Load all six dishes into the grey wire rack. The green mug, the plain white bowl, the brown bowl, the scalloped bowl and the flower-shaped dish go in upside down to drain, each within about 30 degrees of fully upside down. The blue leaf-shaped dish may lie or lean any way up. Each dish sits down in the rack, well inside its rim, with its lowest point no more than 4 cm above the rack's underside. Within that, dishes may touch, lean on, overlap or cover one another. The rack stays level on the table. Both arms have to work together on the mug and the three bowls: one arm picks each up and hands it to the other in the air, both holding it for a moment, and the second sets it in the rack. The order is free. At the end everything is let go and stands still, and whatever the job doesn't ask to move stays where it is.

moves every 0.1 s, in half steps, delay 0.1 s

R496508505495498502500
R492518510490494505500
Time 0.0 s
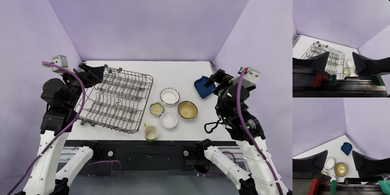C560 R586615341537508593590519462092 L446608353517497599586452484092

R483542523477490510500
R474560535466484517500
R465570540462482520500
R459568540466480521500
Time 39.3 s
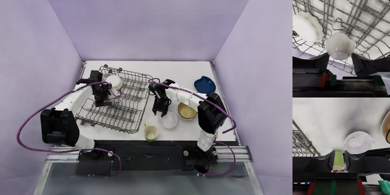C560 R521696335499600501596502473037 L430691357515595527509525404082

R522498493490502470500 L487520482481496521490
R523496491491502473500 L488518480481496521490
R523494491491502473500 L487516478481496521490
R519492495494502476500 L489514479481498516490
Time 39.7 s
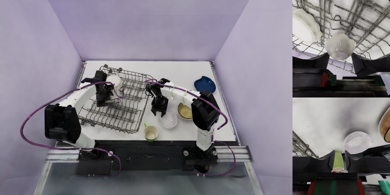C560 R521698335507600497596492474037 L430693358506597524508524403082

R519492495495502479500 L492512476482498513490
R520490493496502483500 L490508475484498509490
R519488495497504486500 L492506476485500507490
R516488498499504487500 L494506476485500505490
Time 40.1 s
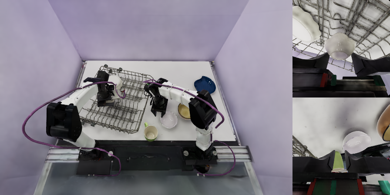C560 R522698334511599496596488475037 L429694358502597523508523403082

R516488498499504487500 L494506476485500505490
R514490497498502489500 L495508479485502505490
R513494494497502490500 L496508481488502504490
R511498494497500492500 L498506484490500503490
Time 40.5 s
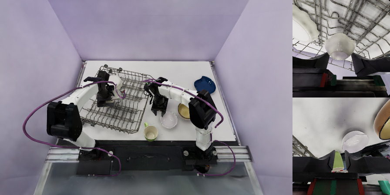C560 R522697335514599496595485473037 L429694356500598519508519402082

R506500496 L497502490
hold
hold
hold
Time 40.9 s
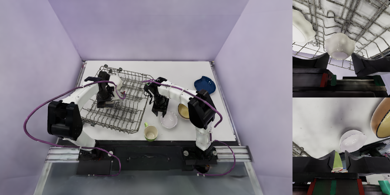C560 R524697334518598494595481474037 L428695355499599516507516402082

L500500504
hold
R501514498 L499512502
R507526494 L497526501
R511548494 L497548501
R517568489 L496568499
R515562493 L497576492
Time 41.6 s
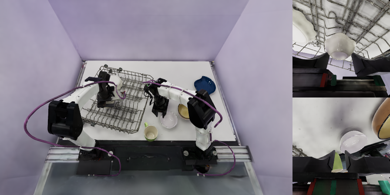C560 R524700333518598494595481474037 L429697356500599517507517402082

R511550500 L498570495
R505532504502500505463 L498550499
R507524505501500503463 L499538502
R508520501499500502475 L498528499
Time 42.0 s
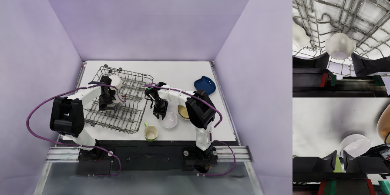C560 R525705333517598495595482473015 L428705355499599515507515401082

R509518499 L497522497
R510518497 L497520492500502500514
R510518497 L497520490498502499510
R510514495 L497520490498502499509
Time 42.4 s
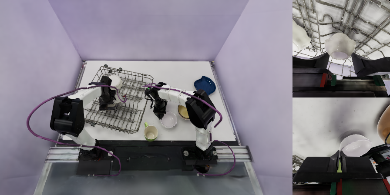C560 R525705333517598495595482473005 L429706356500599517507517402086

R508510495 L498518489
R508498495 L498510489
R507486494 L497500490
R501466496499498508496 L499480491
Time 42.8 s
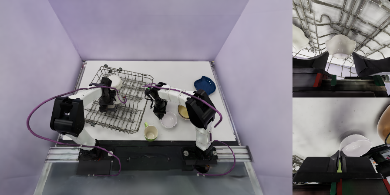C560 R525705333517598495595482473005 L428707355500599517507517402091

R494448498502496518496 L500464489499500497500
R485430499501492530496 L501442485501496485500
R478412500503490542496 L503422486504492474500
R471406502503488548496 L512406490507486460500
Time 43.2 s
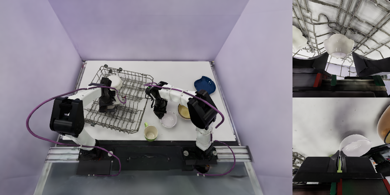C560 R524702333512599495596487474005 L428706353501599515508515401091

R464408504504488551496 L526402488507484449500
R459414506503486553496 L542412480502484443500
R452416507503486555496 L554420471499482440500
R448412512506484558496 L563424469496480437500
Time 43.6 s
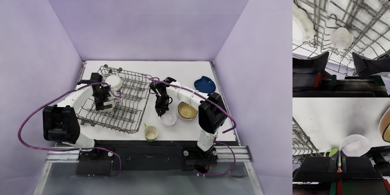C560 R522692333494600496597505478005 L429695353518596520519516403091

R444408517507484560496 L568424468497480435500
R439404519508484563496 L572422470497480435495
R439402519510486564496 L573420470498480433495
R437400519509486566496 L575420471496480432494
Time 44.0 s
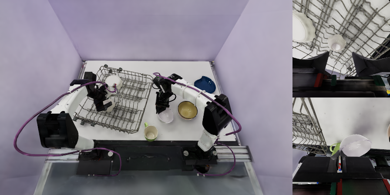C560 R517685335475597494595524481005 L436688348540589520532507406088

R437396519511486566496 L575420471496478432500
R436392521510484568496 L576422469492480433500
R436388523512484569496 L577426465490480432500
R436386521512484569496 L576430463486482430500
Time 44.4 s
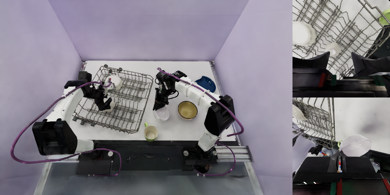C560 R512678337455589493589543484005 L445679346559576525542497409084

R436384521512484569496 L574434462483482432500
R437380519513484571496 L573428470483484432495
R439378519513484573496 L573426472483484432495
R442378518513484573496 L574424475483486432494
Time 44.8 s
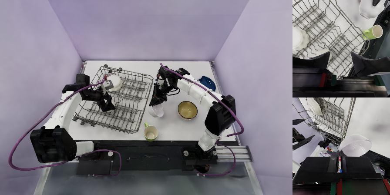C560 R506670339438578491578561486005 L454673341575561527548478415082

R443374519513484573496 L574424475481488433500
R446374518513484573496 L574422479479492432500
R449376515513484573496 L576420482478496434500
R456384513511484573496 L577426484475500437500
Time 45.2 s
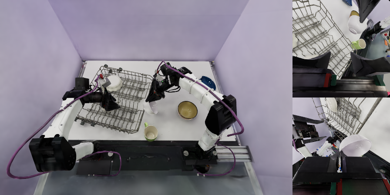C560 R500662342422562489563577489005 L462666339586542530548457424078

R462394509510484570496 L571430489477502442500
R473408503509484561496 L556436494484504453500
R482424495505484555496 L546442496484506458500
R488428491506484552496 L539446498486508463500
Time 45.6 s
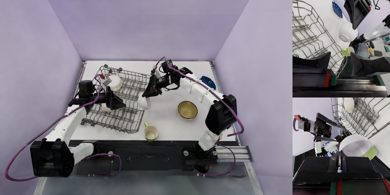C560 R495654345411544489545589492005 L471662338592526528538437433078

R491432490507484550496 L536454495488510465500
R494432489509486544496 L530460494491510473500
R496430488510486540496 L527468496488512474500
R501430485512486537496 L525470497487512473500
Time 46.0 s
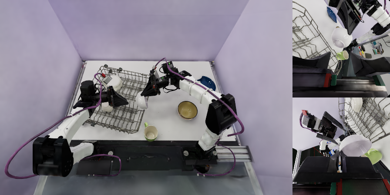C560 R493653346407533487534593490005 L476658339595515526529427438078

R504432484511486534496 L524476494483514472500
R506438483512486530496 L520478493486514475500
R507440481512486526496 L518472492491512479500
R508444479512488524496 L512470490499510485500
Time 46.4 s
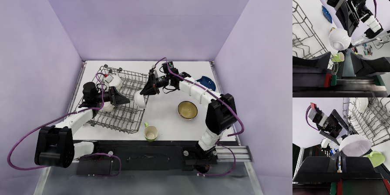C560 R492651347405527486529595490005 L478657340597507523518417447078

R510446480511488521496 L509474488504508491500
R510452480512488520496 L504480489504508495500
R506458483509490516496 L504488491503506497500
R502476488506492511496 L504492491503506499500
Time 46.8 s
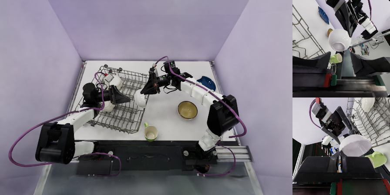C560 R493647345404521485523597494005 L479655339598502521514416447078

R500492494502494505496 L503492493504506500500
R500506500 L503494493
R499510502 L501496496
R499512504 L501494498
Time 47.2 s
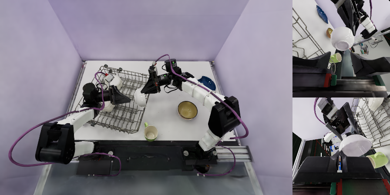C560 R493643344403517482518598497005 L479654338598502519512416447078

R499512504 L500496500
R499512504 L501496503
R499512504 L501496503
R499512504 L501496503
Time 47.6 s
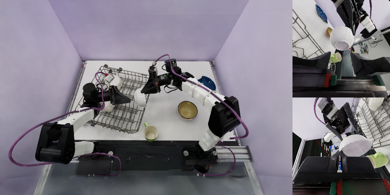C560 R493643344403517481518598497005 L479654338598502518512416446078

R499510504 L500496504
R498510506 L499496504
R498508506 L499496504
R499504504 L499496504
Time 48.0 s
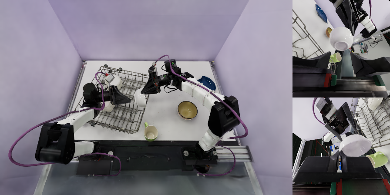C560 R493644344403518481519598496005 L480654338598502518511416446078

L499496504
R499496502 L499498502
R499496502 L499498502
R499496502
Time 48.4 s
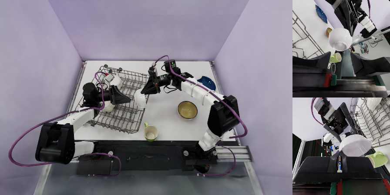C560 R493645344403518481519598496005 L480654338598502518511417446078

R499496502
R500496500
R500496500
R500494500
R500494500 L509502504
R500494500 L519504507
R500496500 L526504510
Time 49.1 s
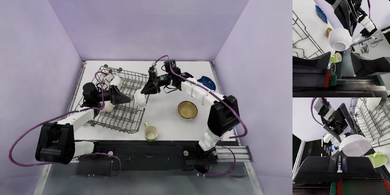C560 R493645344403518482520598496005 L480654338598502518511417445078

R500496500 L530506511
R500496500 L527506513499498497500
R500496500 L520504514
R500496500 L517502513
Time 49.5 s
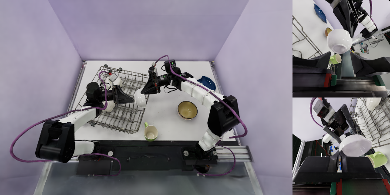C560 R493645344403518482520598496005 L484654338599502516511417445078

R500496500 L515500512
R500496500 L512498509
R500496500 L510498508
R500496500 L506500507498496499495
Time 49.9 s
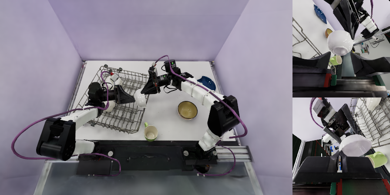C560 R493645344403518482520598496005 L486655339599502517511418445078

R500496500 L504500506498496499495
R500496500 L504500506498498499492
R500496500 L504500506496498499495
R500496500 L505500504496500499493
